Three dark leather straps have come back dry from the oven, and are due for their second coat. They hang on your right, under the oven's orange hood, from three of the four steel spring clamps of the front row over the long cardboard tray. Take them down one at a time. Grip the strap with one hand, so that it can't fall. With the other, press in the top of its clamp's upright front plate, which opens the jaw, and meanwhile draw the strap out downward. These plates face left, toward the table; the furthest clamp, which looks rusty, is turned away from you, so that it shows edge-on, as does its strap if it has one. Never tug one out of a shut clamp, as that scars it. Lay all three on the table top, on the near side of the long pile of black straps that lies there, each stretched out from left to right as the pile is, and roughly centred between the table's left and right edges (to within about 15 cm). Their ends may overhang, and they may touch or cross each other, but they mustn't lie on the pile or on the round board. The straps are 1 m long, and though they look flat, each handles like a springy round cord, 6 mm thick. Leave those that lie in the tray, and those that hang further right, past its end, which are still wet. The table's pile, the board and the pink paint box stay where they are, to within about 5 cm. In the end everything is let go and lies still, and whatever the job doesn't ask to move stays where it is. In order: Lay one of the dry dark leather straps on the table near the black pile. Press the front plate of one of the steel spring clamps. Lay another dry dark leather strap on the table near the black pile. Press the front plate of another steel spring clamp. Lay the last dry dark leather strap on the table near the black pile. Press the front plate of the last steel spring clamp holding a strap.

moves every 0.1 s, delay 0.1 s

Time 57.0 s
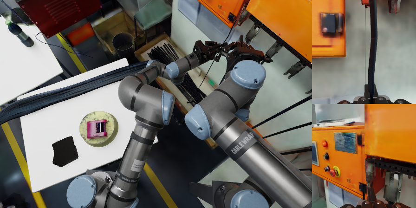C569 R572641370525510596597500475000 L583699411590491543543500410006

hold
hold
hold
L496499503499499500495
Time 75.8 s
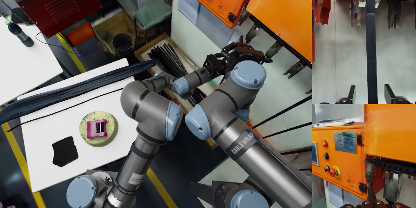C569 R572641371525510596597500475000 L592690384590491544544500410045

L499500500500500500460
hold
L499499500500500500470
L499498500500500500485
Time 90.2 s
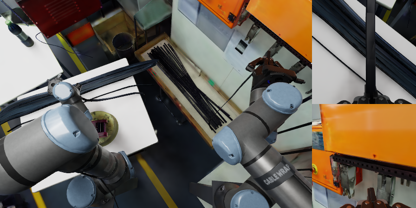C569 R593642354531511594595500468000 L379732355470589534546482587006

hold
hold
L488503501499497499494
L456513500496488496494
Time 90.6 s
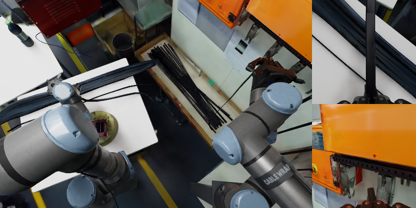C569 R593642354531511594595500468000 L379732355470589534546482587006

L411528494493476492494
L362546481490462487494
L378541481491467489494
L352554460490459486494
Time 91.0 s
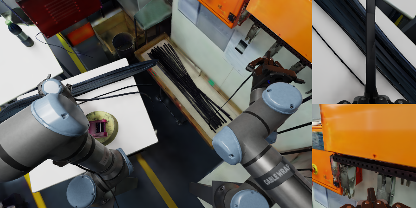C569 R593642354531511594595500468000 L361737353470592524530485594006

L389542465493469489494
L369554444492463487494
L402542454494472490494
L389551436493467488494
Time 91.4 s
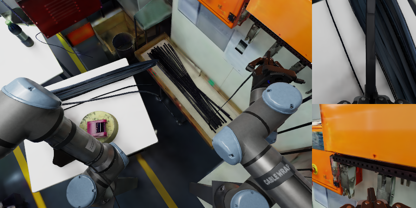C569 R593642354531511594595500468000 L331749344475596509499490600006

L418539449495475491494
L416543440494473490494
L431538446495477492494
L450528459497483494494
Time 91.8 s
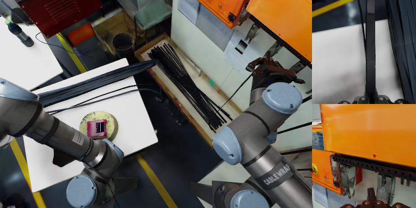C569 R593642354531511594595500468000 L308759331482598499475496597006

L468519472498489496494
L483511485499494498494
L491506493499497499494
L496503497
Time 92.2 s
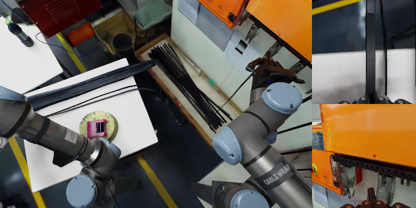C569 R593642354531511594595500468000 L299765323487599495464500593006

L498502499
hold
hold
hold
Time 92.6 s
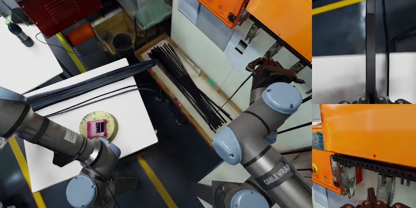C569 R593642354531511594595500468000 L298765322487599494463500593006

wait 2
L500499501501500500539
L500499501501500500539
L500499501501500500539
L500498500500500500539
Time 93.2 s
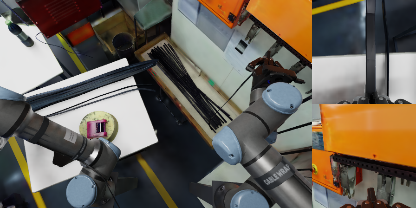C569 R593642354531511594595500468000 L298765322487599495463500593013

L500488500500500500525
L500479499500500500510
L501460499
L500444499
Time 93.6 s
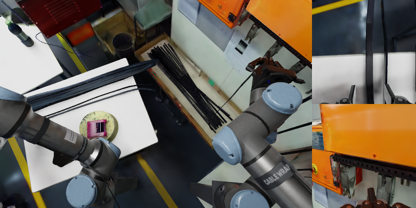C569 R593642354531511594595500468000 L298763322487599495463500593045

L500451500
L499463500
L499478500
L499489500
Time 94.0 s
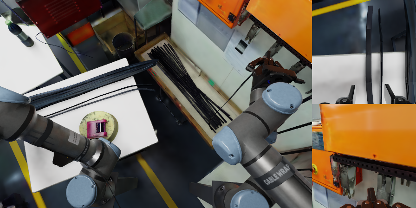C569 R593642354531511594595500468000 L298752322487599495463500593045

L499495500
L499498500
hold
hold
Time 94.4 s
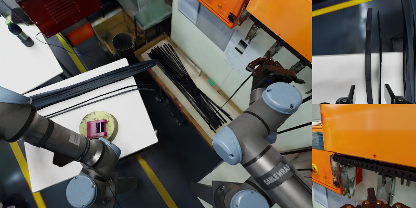C569 R593642354531511594595500468000 L298750322487599495463500593045

hold
hold
L500502500
L500502500
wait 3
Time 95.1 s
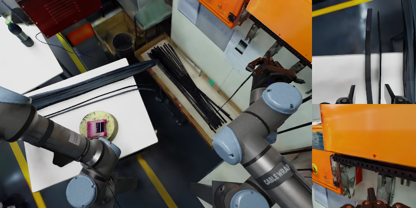C569 R593642354531511594595500468000 L298750322487599495463500593045

hold
L504499505500502500500
L515498518502506502500
L532496539504512504500
L554493563507520507500
L580489585510528510500
L607485601513535513500
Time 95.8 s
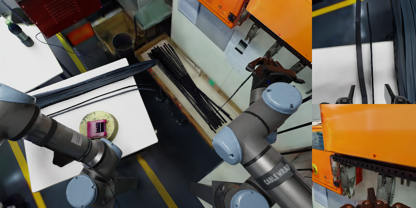C569 R593642354531511594595500468000 L304750330484599499472496596045

L591487581511529510500
L612483585513534511500
L585486560510525508500
L612481566513531510500
